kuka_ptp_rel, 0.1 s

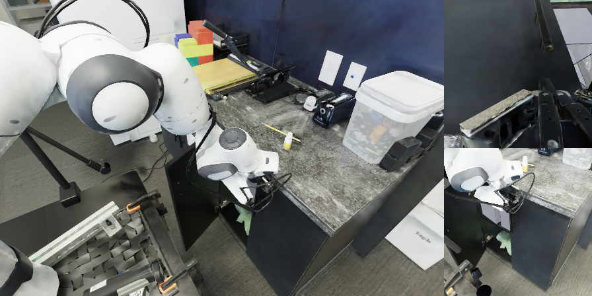R joints 1 55 5 -104 30 189 -30, 709 21 301, 46 2 -89, -5 100 0, 0. Camera 291 -361 984, 39 63 -67, 85 -52 0

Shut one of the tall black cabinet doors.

; hold
